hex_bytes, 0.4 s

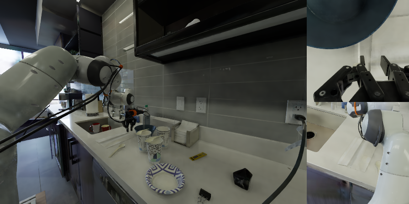R -202 329 905, -1 100 0, -69 -1 -73, 36. Camera 364, 0 10 100, 100 0 0

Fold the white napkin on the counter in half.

7EA81C87A7FE80481F970
